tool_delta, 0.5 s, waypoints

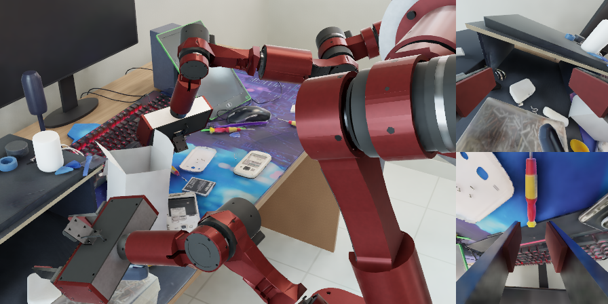R -147 666 1099, -28 88 37, -79 0 -61, 29. L -259 570 651, -81 38 45, 36 -28 89, 92. Camera 716, 0 52 85, 100 0 0

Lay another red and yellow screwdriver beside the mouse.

R511498526501499501501 L503500499
